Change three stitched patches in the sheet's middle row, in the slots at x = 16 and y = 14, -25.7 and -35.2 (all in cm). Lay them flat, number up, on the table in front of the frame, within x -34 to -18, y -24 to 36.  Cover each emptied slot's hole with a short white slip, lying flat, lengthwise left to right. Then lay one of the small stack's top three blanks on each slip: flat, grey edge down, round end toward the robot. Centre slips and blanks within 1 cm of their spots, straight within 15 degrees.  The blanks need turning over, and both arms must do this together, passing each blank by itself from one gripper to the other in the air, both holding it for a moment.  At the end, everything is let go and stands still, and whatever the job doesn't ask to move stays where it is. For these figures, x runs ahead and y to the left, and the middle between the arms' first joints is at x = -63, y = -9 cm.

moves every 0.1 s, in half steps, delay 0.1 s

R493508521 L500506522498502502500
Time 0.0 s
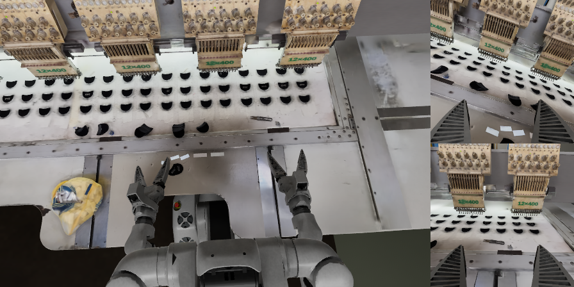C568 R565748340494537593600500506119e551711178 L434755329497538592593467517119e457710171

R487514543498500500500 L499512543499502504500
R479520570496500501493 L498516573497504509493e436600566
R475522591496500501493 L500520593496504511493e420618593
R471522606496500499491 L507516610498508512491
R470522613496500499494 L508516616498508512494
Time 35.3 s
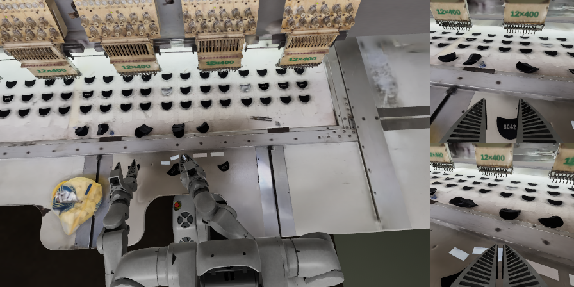C568 R462788350465555576592503540008e546746222 L398785338485557581598498520056e421726187

R498492500
R498494500
hold
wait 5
R506480509
R513462518
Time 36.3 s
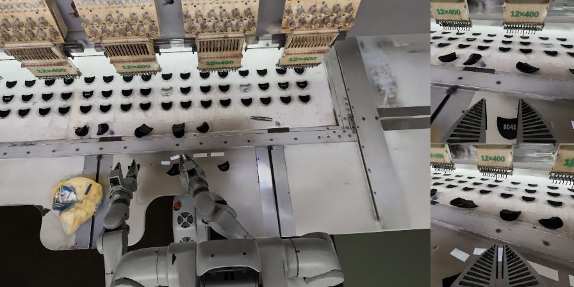C568 R462787350465555576592502540008e546746222 L398785338485557581598498520056e421726187

R526458536500504500500
R535462549500506500500
R530468546
R532480547500504502500
R538488554500506502500
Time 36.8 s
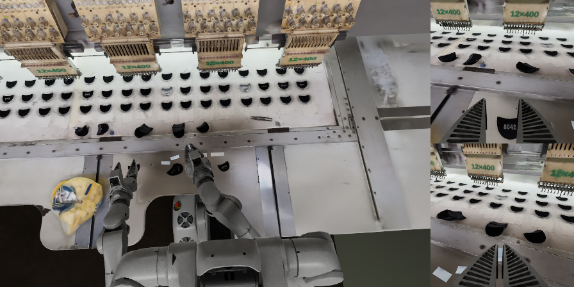C568 R469778359469555578593502536008e544746227 L398785338485557581598498520056e421726187

R540490558500506500500
R522494535
R522498535498502500500
R535504549498504502500
R543500560500506502500
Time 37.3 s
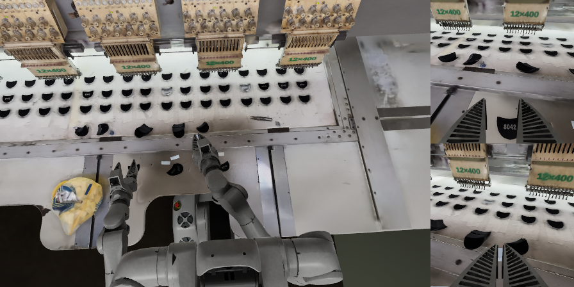C568 R478776371472555579595502532008e542748234 L398785338485557581598498520056e421726187

R522500535
R522498537500502500500
R535502549498504500500
R543500560498506500500
R522500537
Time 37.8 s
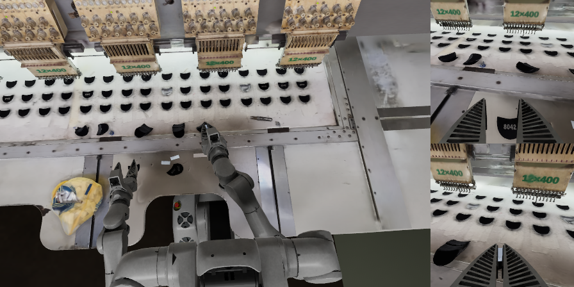C568 R488776383476555580596502527008e542749242 L398785338485557581598498520056e421726187

R522500537500502500500
R535504549500504500500
R545502559500506500500
R524498536
R523496539500502502500
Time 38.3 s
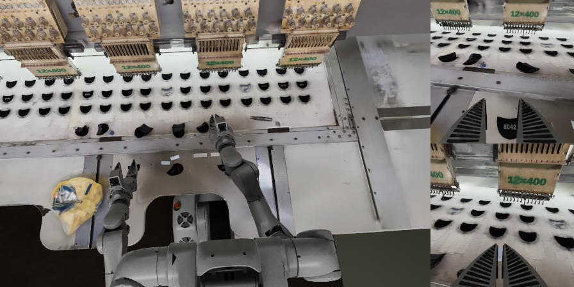C568 R496776394480555581597501523008e542749250 L398785338485557581598498520056e421726187

R535502551498504502500
R545498561500506500500
R522498537
R525496538500504502500
R537500553500506502500
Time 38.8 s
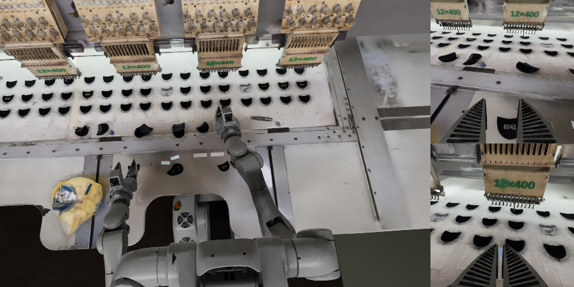C568 R504777405483555582598501520008e542748258 L398785338485557581598498520056e421726187

R543496562500506502500
R523496539
R525494540500502502500
R537498553500504502500
R547496563502506500500
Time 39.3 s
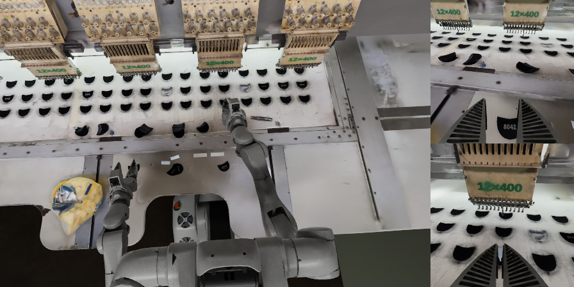C568 R512777414485556582599502516008e543747266 L398785338485557581598498520056e421726187

R525496540
R527498540500504502500
R539502552500506502500
R545498561500506500500
R527496538
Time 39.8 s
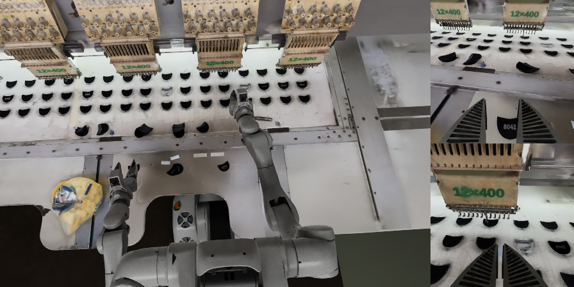C568 R522778428490555583599501511008e544744276 L398785338485557581598498520056e421726187

R527504540500504502500
R537518551
R536516547500504502500
R533522541502506502500e500486526
R529536542
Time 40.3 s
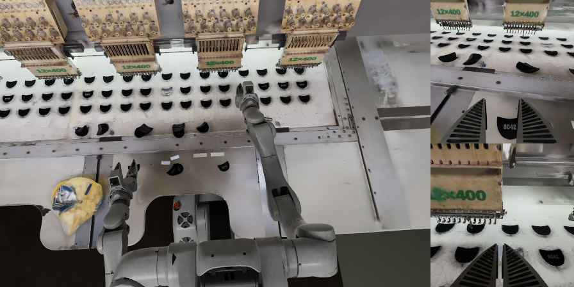C568 R530781438493555583600502507008e546741284 L398785338485557581598498520056e421726187

R524540534
R523534527500502500500
R517524517
R513516514
R510506509
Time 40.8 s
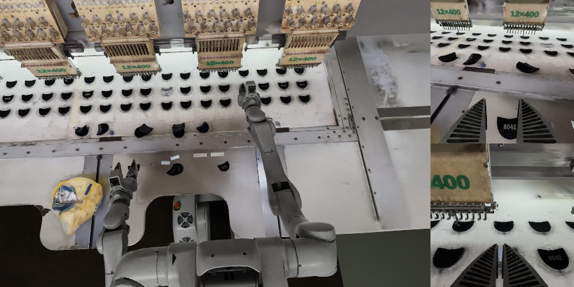C568 R534790444494555583600502506008e546739288 L398785338485557581598498520056e421726187

R509500505
R507498505500502500514
R507498505500502500505
R505498503
R504498501
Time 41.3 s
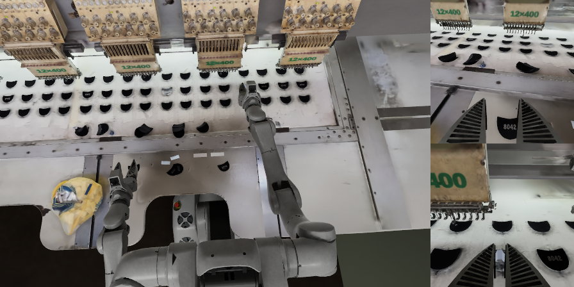C568 R535791445494555583600502506014e546738289 L398785338485557581598498520056e421726187

hold
hold
hold
hold
hold
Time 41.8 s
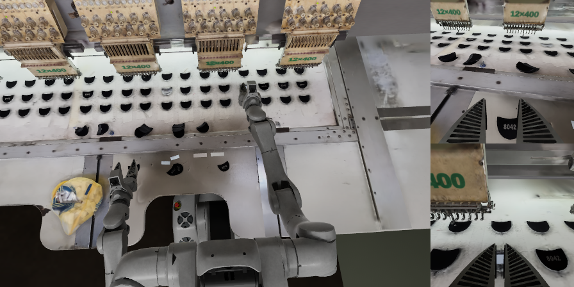C568 R535791445495555583600502505013e546738289 L398785338485557581598498520056e421726187

R500496500500500500518
R500494500500500500518
R501488492500500500537
R500482486500500500530
R501490480500500500526
